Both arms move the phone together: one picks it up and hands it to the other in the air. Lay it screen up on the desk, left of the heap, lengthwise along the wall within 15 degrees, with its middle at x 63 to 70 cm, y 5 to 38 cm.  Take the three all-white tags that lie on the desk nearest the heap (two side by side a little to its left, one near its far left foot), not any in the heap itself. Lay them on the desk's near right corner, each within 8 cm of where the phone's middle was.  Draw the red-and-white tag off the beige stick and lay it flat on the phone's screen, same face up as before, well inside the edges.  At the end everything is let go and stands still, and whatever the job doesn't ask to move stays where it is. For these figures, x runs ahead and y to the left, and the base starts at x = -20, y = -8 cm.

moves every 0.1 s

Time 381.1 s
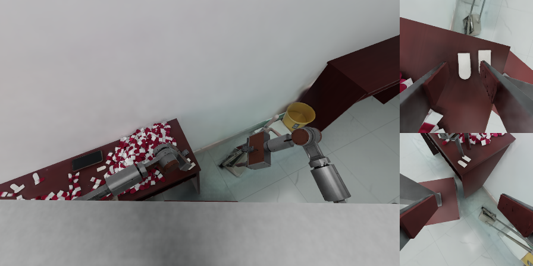C560 R543696332444582510517501598085e619649252 L477735343526594523565500424042e402649267 E500560

hold
hold
L491500500e492500499
L467497502499503500500e473500497
L440491504499506499500e450498496
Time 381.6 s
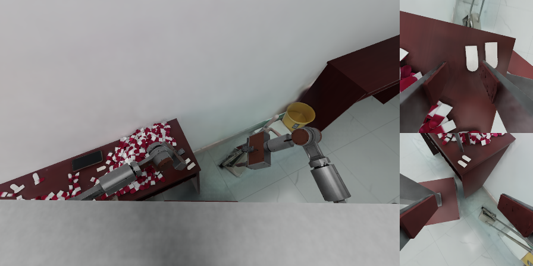C560 R543696332444582510518501598085e619649252 L468733344528594521562500421042e393648267 E500560

L419480505500507499500e431493494
L410467504501510499500e421485492
L412453502503513498500e419477492
L422444500505515499500e423470492
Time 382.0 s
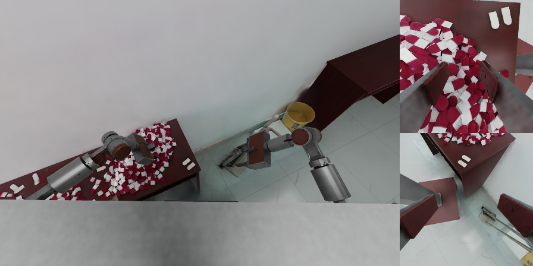C560 R543696332444582510517501598085e619649252 L432716346534592520547502412042e362642264 E500560

L438444496505516500500e434467493
L456452494504514500500e450471495
L475470495503509500500e471481496
L490489497501503500500e488492497
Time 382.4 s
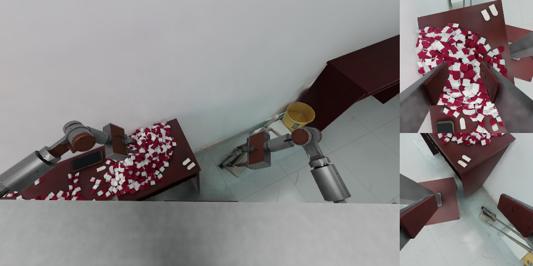C560 R543696332444582510517501598085e619649252 L416699345537591519531507405042e343632262 E500560

L498499499
hold
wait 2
L494504500e499500497
L477518501499499501500e498500493
